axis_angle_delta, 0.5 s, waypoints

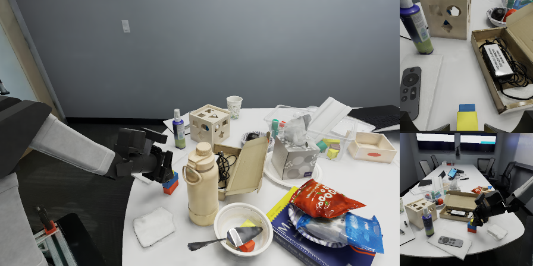R 404 141 81, 82 14 -55, 18 -98 2, 50. Camera 123 -333 569, 59 62 -52, 70 -71 -4

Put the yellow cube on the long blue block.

position: -2.9 -0.8 5.6; rotation: 0.41 -0.91 0.07 7.7
